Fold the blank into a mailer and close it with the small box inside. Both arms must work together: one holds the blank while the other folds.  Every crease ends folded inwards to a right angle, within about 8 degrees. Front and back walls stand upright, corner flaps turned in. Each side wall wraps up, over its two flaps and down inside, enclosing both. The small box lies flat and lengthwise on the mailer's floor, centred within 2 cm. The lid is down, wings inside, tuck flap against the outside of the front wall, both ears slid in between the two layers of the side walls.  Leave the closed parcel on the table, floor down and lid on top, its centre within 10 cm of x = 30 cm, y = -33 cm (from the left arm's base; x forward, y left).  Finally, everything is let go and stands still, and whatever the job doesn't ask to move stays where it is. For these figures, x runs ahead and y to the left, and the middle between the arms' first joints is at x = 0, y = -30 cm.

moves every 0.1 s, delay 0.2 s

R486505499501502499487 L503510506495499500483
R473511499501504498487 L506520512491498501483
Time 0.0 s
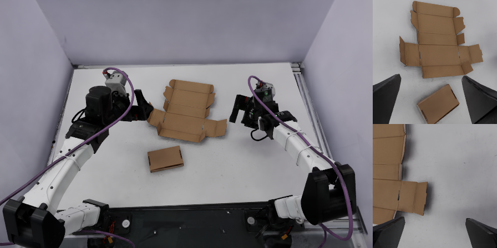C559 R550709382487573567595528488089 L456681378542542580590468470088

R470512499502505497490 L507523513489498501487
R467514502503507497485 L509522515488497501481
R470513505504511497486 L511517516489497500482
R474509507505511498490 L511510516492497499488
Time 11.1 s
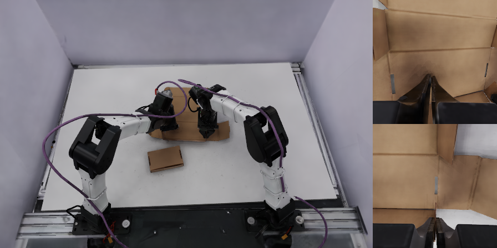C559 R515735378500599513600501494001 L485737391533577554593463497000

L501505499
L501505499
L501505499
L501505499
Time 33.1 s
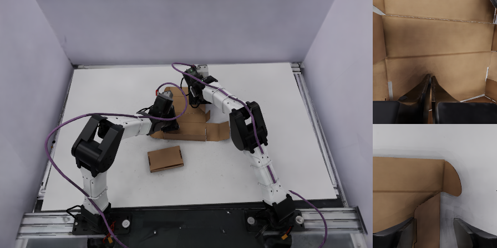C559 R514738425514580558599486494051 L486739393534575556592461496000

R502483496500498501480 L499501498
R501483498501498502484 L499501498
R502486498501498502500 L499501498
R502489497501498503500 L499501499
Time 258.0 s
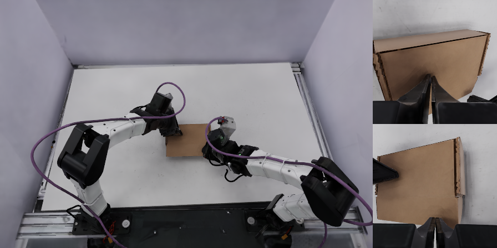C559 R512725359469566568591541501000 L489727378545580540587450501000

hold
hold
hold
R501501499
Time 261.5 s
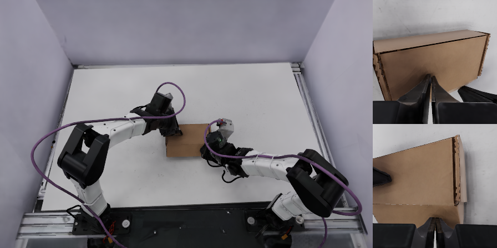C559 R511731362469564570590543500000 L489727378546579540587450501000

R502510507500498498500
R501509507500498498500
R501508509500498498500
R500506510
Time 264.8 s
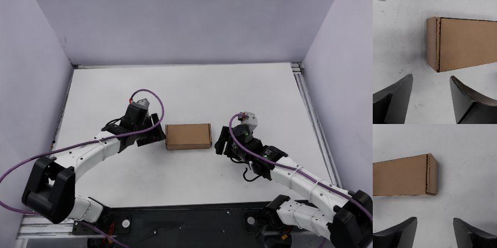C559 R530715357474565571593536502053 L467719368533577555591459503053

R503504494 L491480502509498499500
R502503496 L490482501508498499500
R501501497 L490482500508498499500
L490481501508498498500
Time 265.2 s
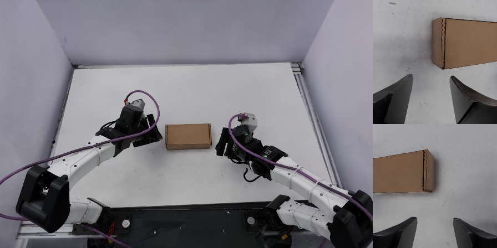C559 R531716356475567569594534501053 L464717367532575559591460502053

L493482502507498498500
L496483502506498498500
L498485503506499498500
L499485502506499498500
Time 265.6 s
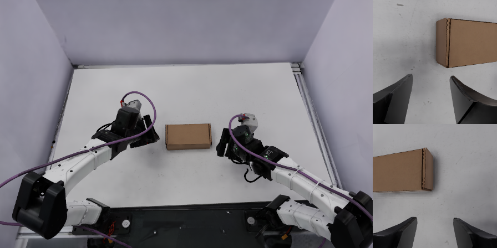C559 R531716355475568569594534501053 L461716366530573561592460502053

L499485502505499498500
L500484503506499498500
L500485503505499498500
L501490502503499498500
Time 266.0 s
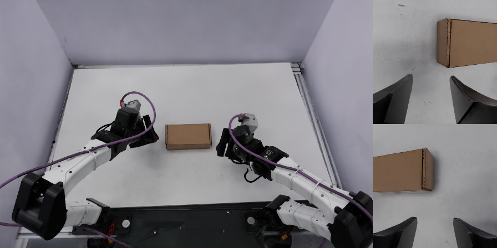C559 R531716356475568569594534501053 L461716366530573562592460502053

L501496502
L501499502
L501499502
L501499502
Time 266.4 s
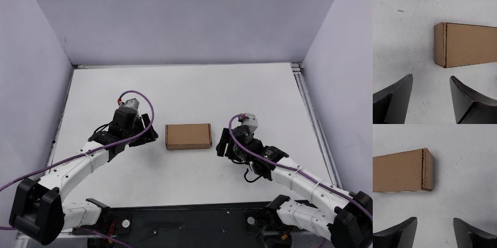C559 R531716356475568569594534501053 L461713366531570564591459501053

L501499502
L501499502
L501499502
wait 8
L501498500
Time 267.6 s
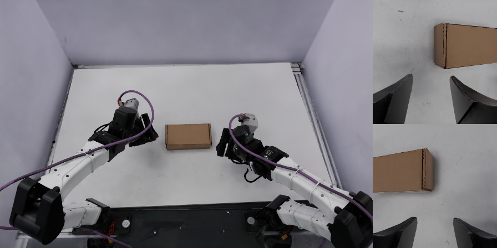C559 R531716356475567569594534501053 L461713367531570564591459502053

hold
hold
hold
hold
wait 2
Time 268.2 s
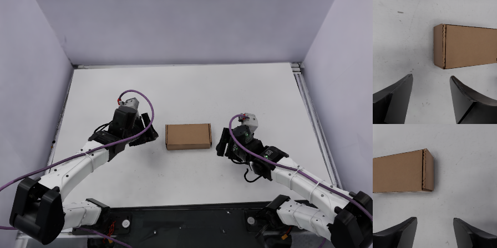C559 R531716356475567570594534501053 L461713367531570565591458502053

hold
hold
hold
hold
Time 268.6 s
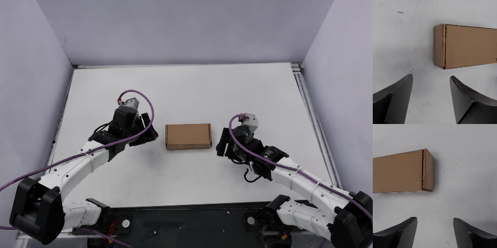C559 R531716356475567570594534501053 L461713367531570565591458502053

done
